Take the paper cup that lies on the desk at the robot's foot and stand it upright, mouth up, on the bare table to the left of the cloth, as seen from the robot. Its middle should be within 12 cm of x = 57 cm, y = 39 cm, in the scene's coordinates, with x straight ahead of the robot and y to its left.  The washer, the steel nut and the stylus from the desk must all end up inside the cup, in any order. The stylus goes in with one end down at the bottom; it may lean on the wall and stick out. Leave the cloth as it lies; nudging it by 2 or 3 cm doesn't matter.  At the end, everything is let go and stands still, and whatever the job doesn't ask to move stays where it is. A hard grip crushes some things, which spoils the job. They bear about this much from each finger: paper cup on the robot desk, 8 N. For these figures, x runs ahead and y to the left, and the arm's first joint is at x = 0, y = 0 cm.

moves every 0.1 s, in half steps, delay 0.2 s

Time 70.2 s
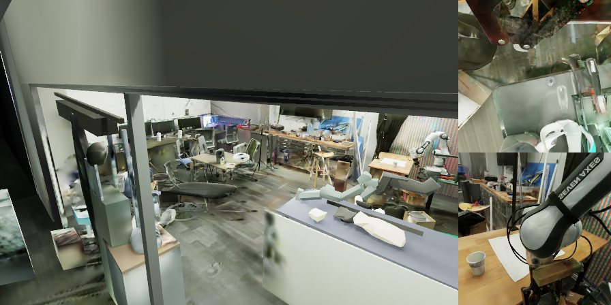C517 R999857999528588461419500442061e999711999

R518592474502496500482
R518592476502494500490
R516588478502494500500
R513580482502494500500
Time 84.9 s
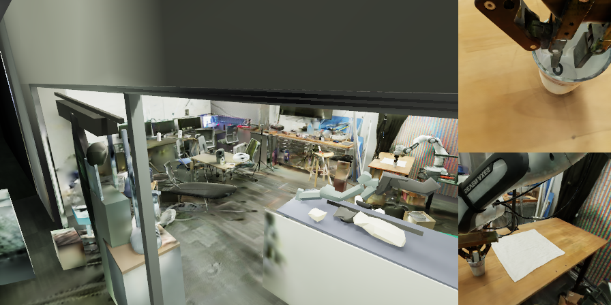C517 R999851999500600500420500440019e999732999

R498450500
R500430500
R502414498
R502406498
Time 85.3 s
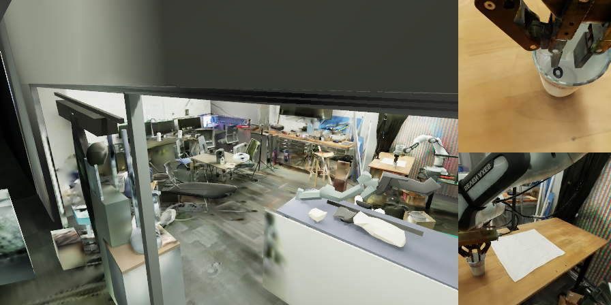C517 R999848999499600500420500440019e999731999

R502406498
R502410498
R502440498
R500466498
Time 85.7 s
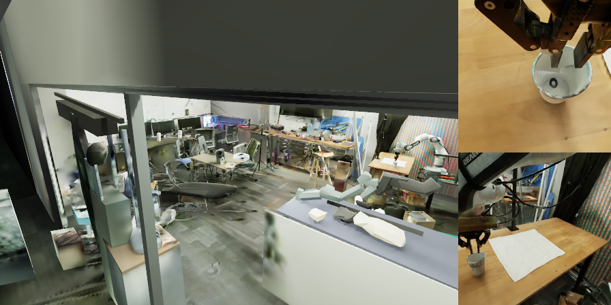C517 R999835999499600501420500440019e999727999

R501488496
hold
hold
hold
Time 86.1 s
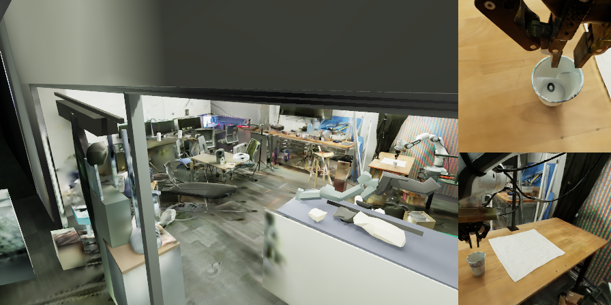C517 R999829999499600501420500440019e999725999

R496498497
R494498499
R492500499
R492504499
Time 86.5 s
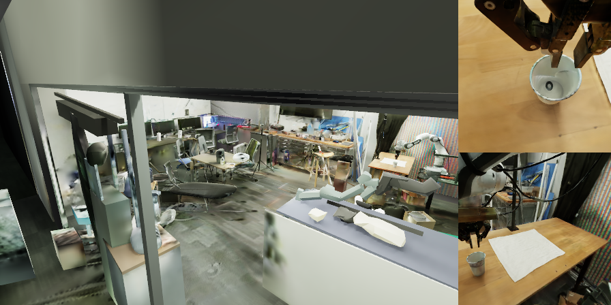C517 R999828999500600500420500440019e999725999

R494506499
R496504497
hold
hold
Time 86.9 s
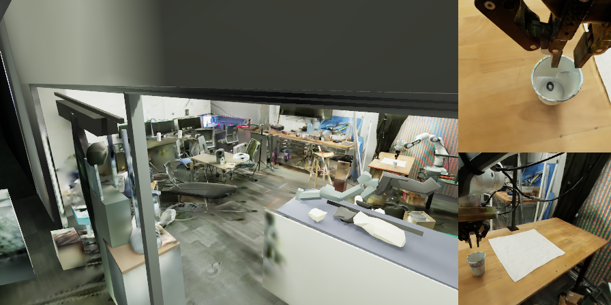C517 R999829999500600500420501440019e999726999

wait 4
R512504514e503498505
R545516551499498494500e512494516
R597536606498496486500e523490532
R663558663497494477500e541482549
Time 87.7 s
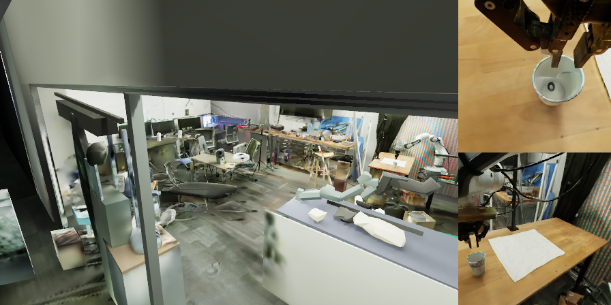C517 R999829999501600500420501440019e999726999

R730572699495492469500e560476560
R688552646495494477500e556476543
R728550634490492476500e571468539
R776550615484490471500e586464533
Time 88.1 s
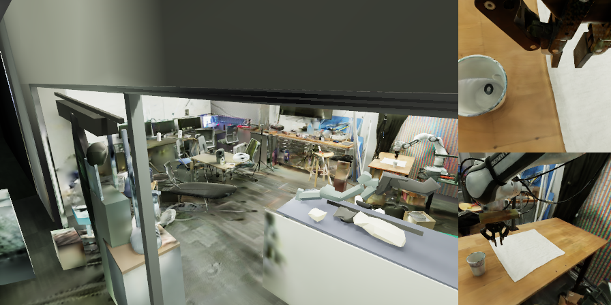C517 R999838999513599498421509439019e999726999

R723534577487490478500e574466519
R766538571481490479500e586464519
R800540548473488478500e595462515
R737526522478490483500e578468504
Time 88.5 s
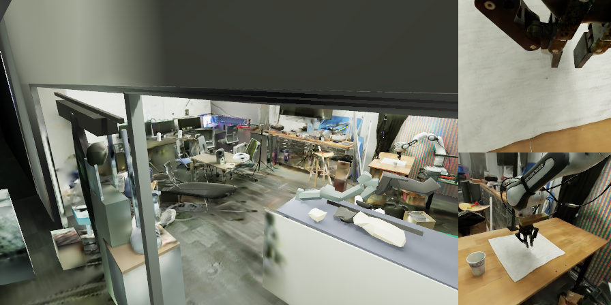C517 R999847999527596491425515436019e999723999

R758528503472492486500e585468501
R763522474468492487500e586468493
R699514468475492492500e569472486
R699512454474494496500e570472480
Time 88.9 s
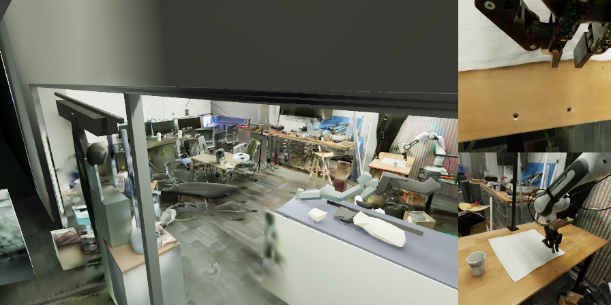C517 R999854999538590477428513431019e999721999

R681506441474494498500e564472476
R668504433476494498500e561474473
R628500443482494501500e549478471
R575494461491494503500e535482473
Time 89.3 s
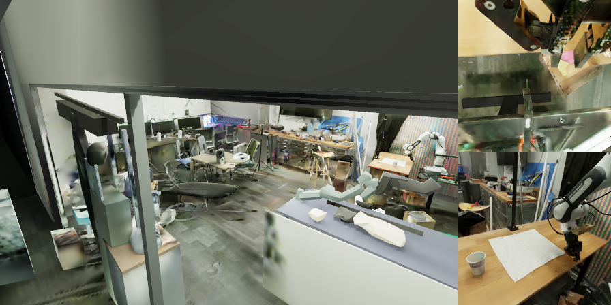C517 R999857999543583463430505429019e999719999

R534490477
R514488488504494503500
R507488493504496501500
R509490493
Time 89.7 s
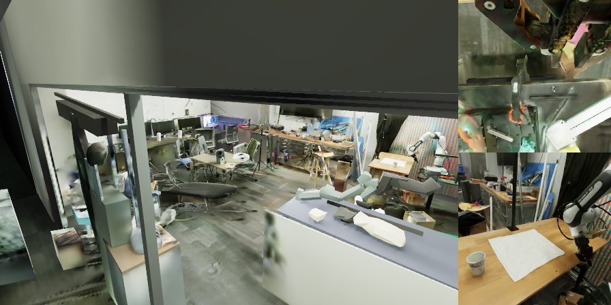C517 R999858999543580457430499429019e999717999

R509492495
R507494497
R504498501
hold
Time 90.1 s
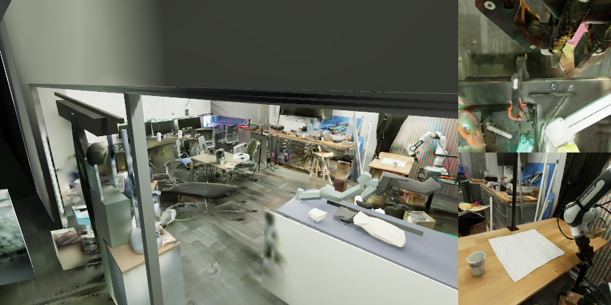C517 R999857999543580458431500427019e999716999

R497504504
R497506504
R497506504
R498506502
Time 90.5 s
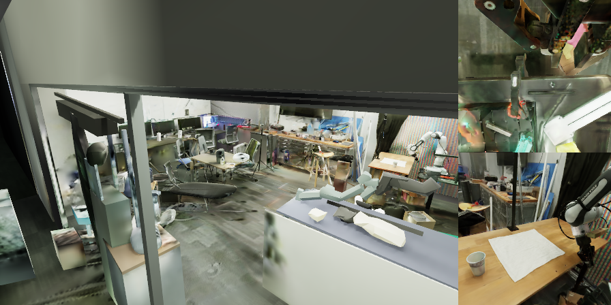C517 R999856999543580459431500427019e999716999

R498504502
R500504502
R500504502
R500504502
R509522493500500500505
R519538485500500500505
R531560472
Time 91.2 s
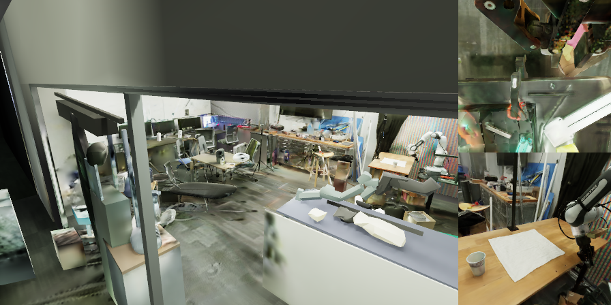C517 R999857999543581460431500427020e999716999

R540572466
R544580462
R549582461
R535556473
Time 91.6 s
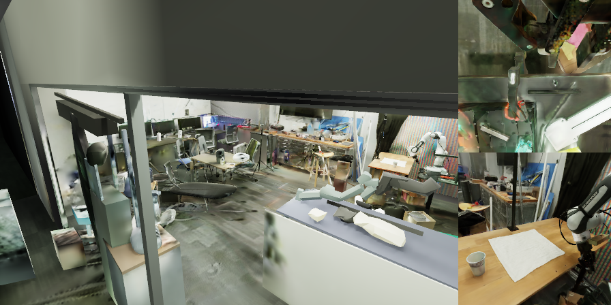C517 R999865999543581460432500427024e999717999

R532550477
R529546482
R529544482
R524532488
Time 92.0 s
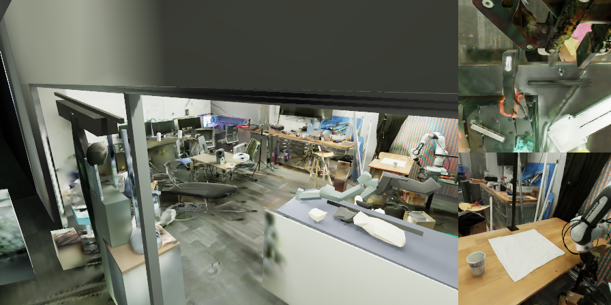C517 R999875999543581459432499427024e999719999

R522528489
R519524493
R519524493
R517518495
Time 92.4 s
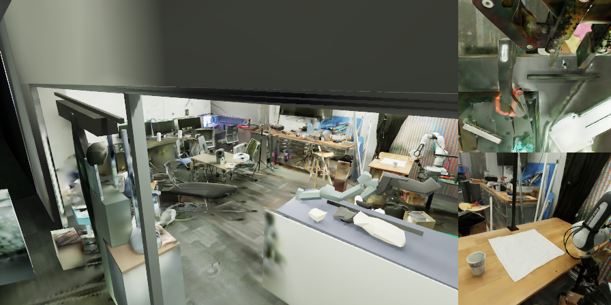C517 R999880999543581459432499427024e999721999

R517516495
R519512495
R519510493
R517510497
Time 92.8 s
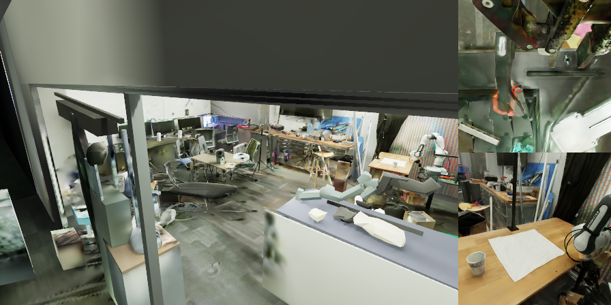C517 R999883999543581459432499427024e999723999

R512510498
R510510502
R510510502
R510506503
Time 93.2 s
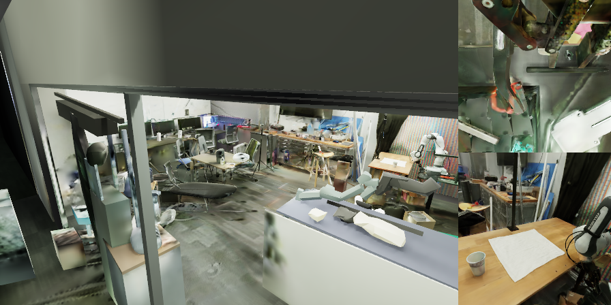C517 R999884999542581459432499427024e999723999

R510504503
R509502505
R509500505
R509500505
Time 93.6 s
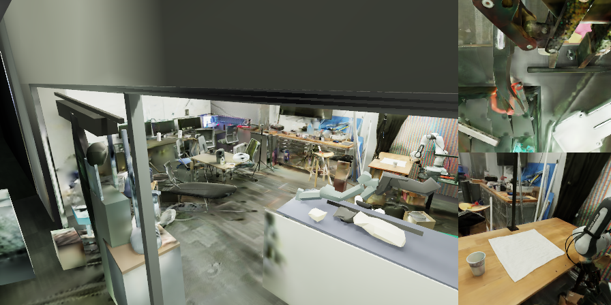C517 R999885999542581459432499427024e999724999

R507500505
R505500505
hold
hold
hold
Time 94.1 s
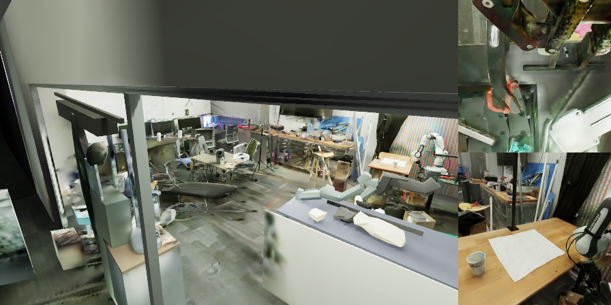C517 R999885999543581459431500427024e999724999

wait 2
R498500502500500500476
R498500500500500500476
R498500500500500500479
R498500500500500500488
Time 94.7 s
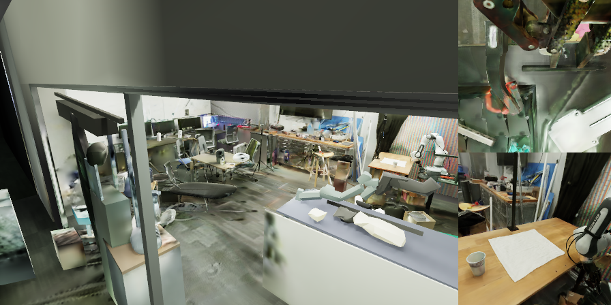C517 R999885999543581459431500427017e999724999

R498500498500500500493
R500500498500500500493
R500500498500500500493
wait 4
R498490500
R498478502
R493460505
R491442507
R489420508
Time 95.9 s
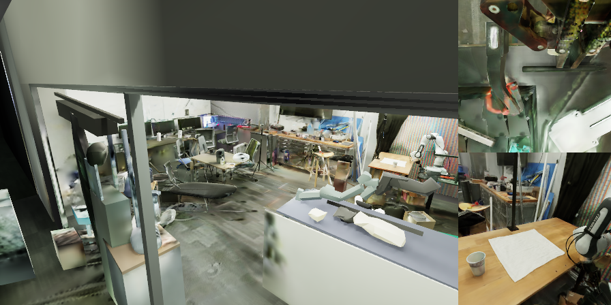C517 R999885999543581460431500427008e999723999

R485404508
R481396505
R479394503
R479394503
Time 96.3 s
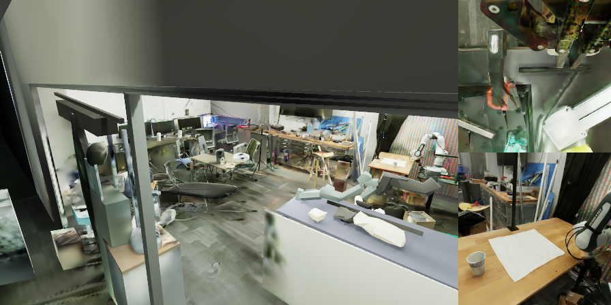C517 R999878999544581461431502427008e999720999

R480394501
R482420497495500505493
R487446492495500505493
R490470488495500505493
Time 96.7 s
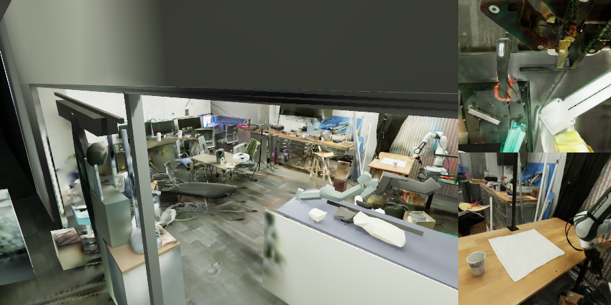C517 R999865999544581461431503428008e999715999

R492482487493498503493
R492486485493498503493
R492486487493498503493
R493486491
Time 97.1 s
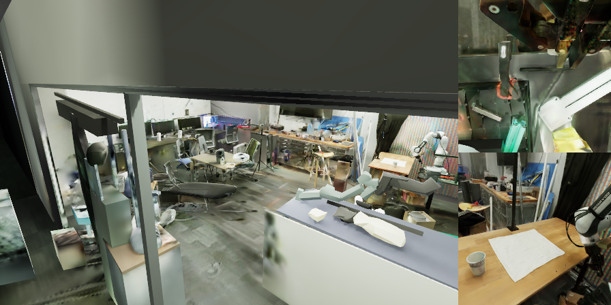C517 R999861999544581461431503428008e999714999

R497488495
R498492500
R500496500
hold
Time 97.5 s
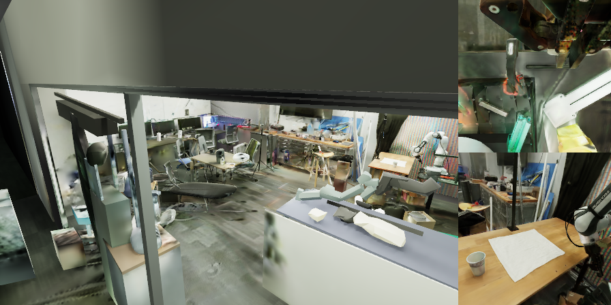C517 R999860999544580459432500427008e999713999

hold
hold
hold
hold
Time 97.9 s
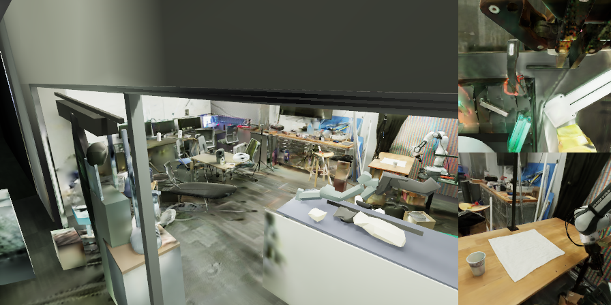C517 R999859999543581460432500427008e999713999

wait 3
R489500508502500500493e498500502
R453498531510500502493e487504506
R398492561520498503493e472508512
R324484590532498505493e451514519
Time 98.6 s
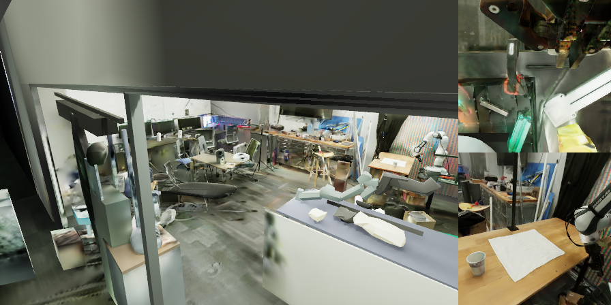C517 R999859999543581460432500427008e999713999

R250478601539498508493e427522525
R298488574529498507493e437520527
R256488560531500509493e421528528
R209482536534502515493e405534524
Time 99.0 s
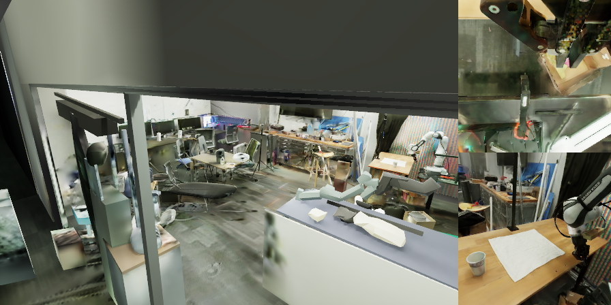C517 R999855999540588473433507426008e999714999

R265490529526502514493e420530522
R214478490526502518493e403536509
R178468448524502526493e393542498
R246478457519504521493e411536498
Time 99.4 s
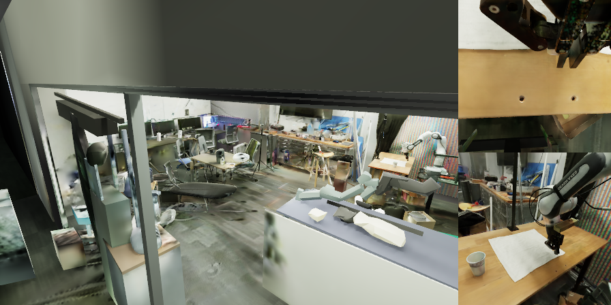C517 R999849999532594487434513426008e999716999

R222470413517502523493e403540485
R216464375514504526493e399544472
R282478404509504522493e418538479
R281474371507504523493e418540469
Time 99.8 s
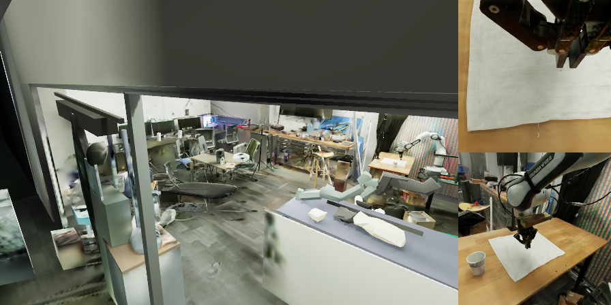C517 R999842999519598497433510426008e999719999

R301474362505504523493e422540466
R317474361503504521493e429540465
R360486385502504514493e440536471
R413502436501504508493e454528483
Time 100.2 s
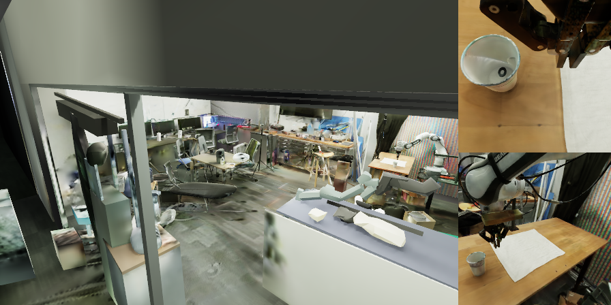C517 R999834999505600499433503426008e999723999

R452516481
R475522504
R482522509
R485522506
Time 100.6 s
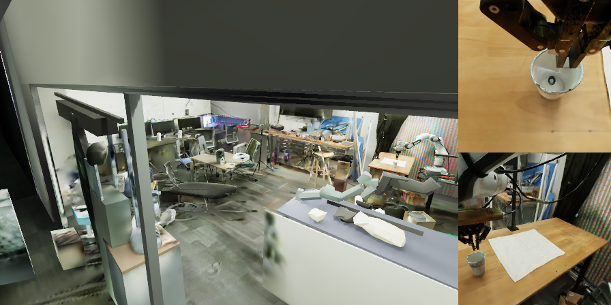C517 R999830999500600499433499426008e999725999

R486520502
R486518500
R488512498
R490506497
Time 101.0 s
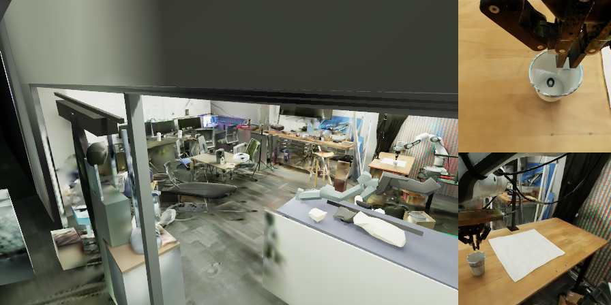C517 R999832999500600499432500427008e999726999

R496500497
hold
R502496500
R504498501
